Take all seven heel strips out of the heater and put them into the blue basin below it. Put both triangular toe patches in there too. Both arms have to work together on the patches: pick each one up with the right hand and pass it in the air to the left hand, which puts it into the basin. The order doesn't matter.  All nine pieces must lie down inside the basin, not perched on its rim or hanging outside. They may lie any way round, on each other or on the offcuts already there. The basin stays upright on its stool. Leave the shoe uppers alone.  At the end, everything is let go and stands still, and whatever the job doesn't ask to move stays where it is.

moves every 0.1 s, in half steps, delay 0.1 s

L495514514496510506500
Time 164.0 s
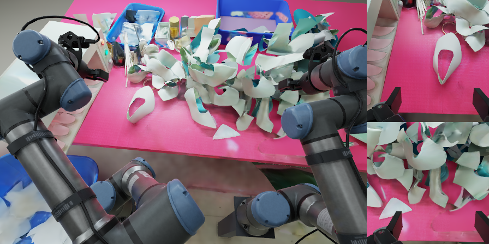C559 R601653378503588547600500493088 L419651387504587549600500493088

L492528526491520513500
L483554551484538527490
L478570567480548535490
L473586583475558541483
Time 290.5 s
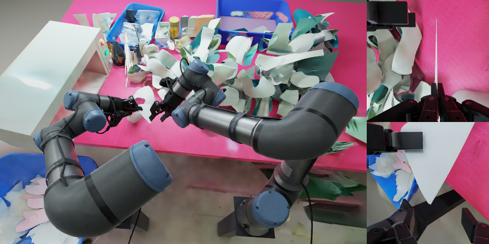C559 R472707376441574469566567534060 L452710394566567534441574468002

R613482483 L404526470481460515498
R581488487 L376534460475448521498
R538494494 L351540451470438524498
R516496497 L349542451468436524498
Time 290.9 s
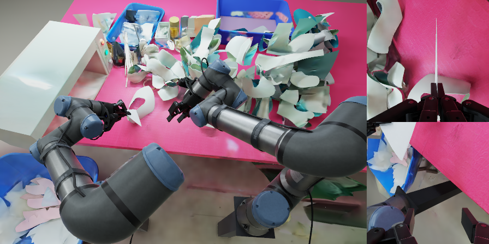C559 R491704373441574469566567534060 L434715389549577540445563445002

L351540445471438522498
L353538439473442522498
L362534425475450519498
L371532416475456517498
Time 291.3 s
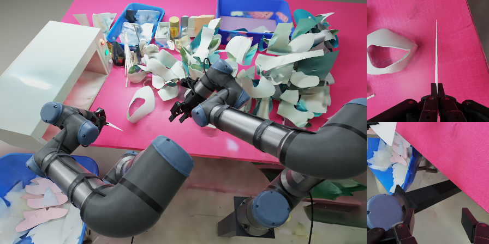C559 R492703373441574469566567534060 L404722377519591537466541415002

L382526401479464511498
L390524391481470509498
L399520376486480505498
L406520368486484505498
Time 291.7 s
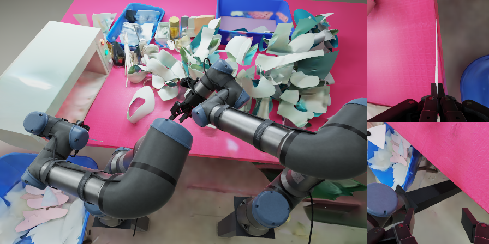C559 R492703373441574469566567534060 L386726360507595529480530407002

L410518364490488503498
L412520368490488501498
L409530376494492500498
L407540384496494500498
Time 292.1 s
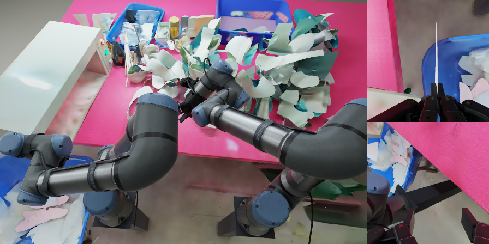C559 R492703373441574469566567534060 L369730336503597523488523403002

L402556396502498500498
L402566406506500498498
L401586422514504497498
L400596430518506497498
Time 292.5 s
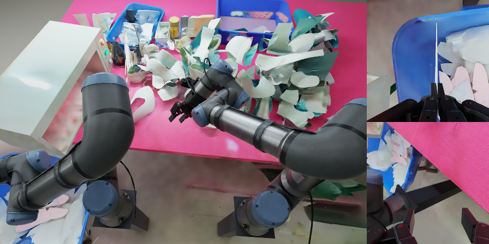C559 R492703373441574469566567534060 L352740318504597524489524404002

L403608444524508497498
L405612450526510498498
L414622465530508496498
L420628471532506494498
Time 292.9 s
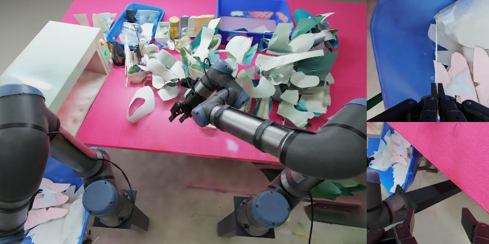C559 R492703373441574469566567534060 L334760307507592538484539409002

L435638488539504492498
L442644498543502493498
L455644511545500493498
L459642516543500493498
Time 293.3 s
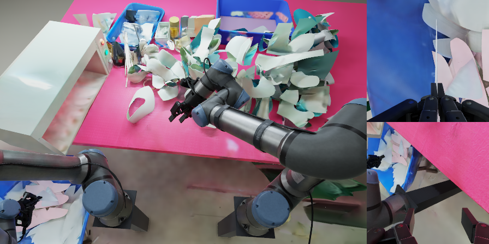C559 R492703373441574469566567534060 L322785305512580559484560422002

L475614517530500494498
L485590513520500495498
L495564510508500498498
L496558508
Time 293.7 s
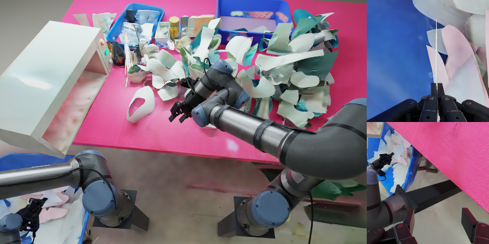C559 R492703373441574469566567534060 L318805308515568572487574434002

L500534504
L500514502
hold
hold
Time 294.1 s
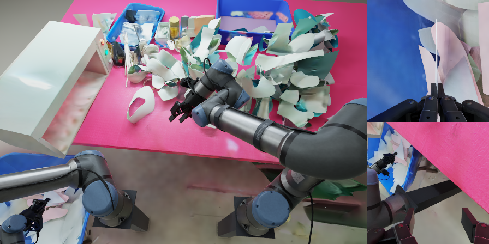C559 R492703373441574469566567534060 L317810309515567573486574434002

L500500500500500500528
L500498498500500500528
L500498498500500500526
L498498498500500500514
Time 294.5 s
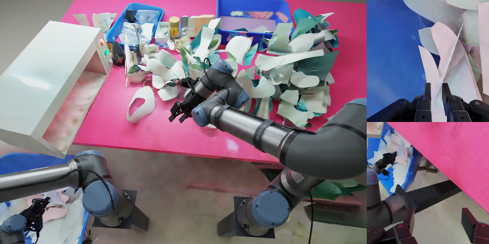C559 R492703373441574469566567534060 L317810309515567573486574434022

L497482486
L494466474
L492446463496500502500
L492440465492500502500
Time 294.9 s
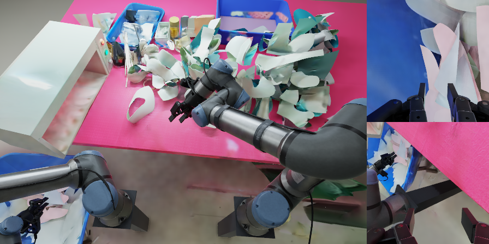C559 R492703373441574469566567534060 L317806306515567573487574434030

L497410478474500504500
L501390488457500507500
L504368500443500513500
L504368502441500512500
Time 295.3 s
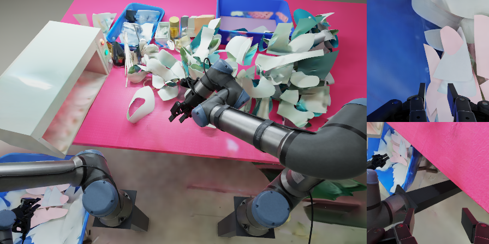C559 R492703373441574469566567534060 L317790302512580559484560422030

L504394506453500509500
L502422504465500508500
L502466502484500503500
L500484500492500502500
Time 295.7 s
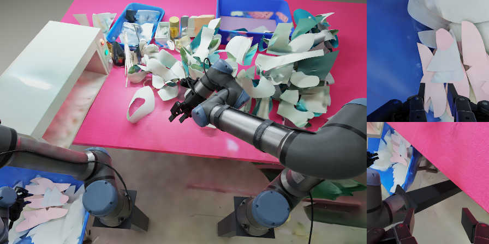C559 R492703373441574469566567534060 L317772303507593535481536409030

hold
hold
hold
hold
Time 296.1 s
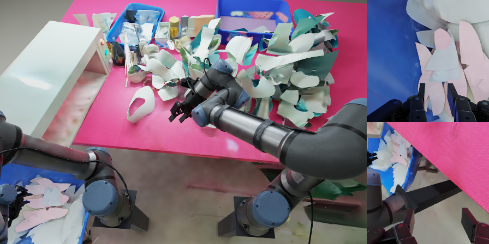C559 R492703373441574469566567534060 L317771303507594533481534408030

hold
hold
hold
hold
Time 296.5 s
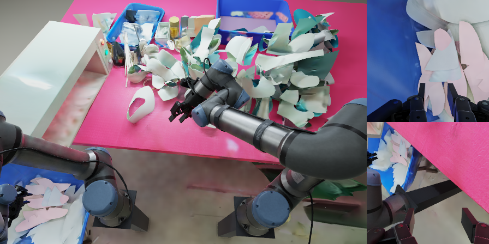C559 R492703373441574469566567534060 L317771303507594533481534408030

hold
hold
hold
hold
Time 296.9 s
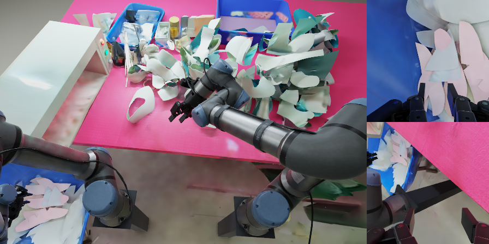C559 R492703373441574469566567534060 L317771303507594533481534408030

hold
hold
hold
hold
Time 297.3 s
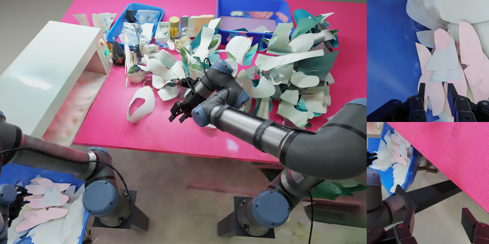C559 R492703373441574469566567534060 L317771303507594533481534408030

done
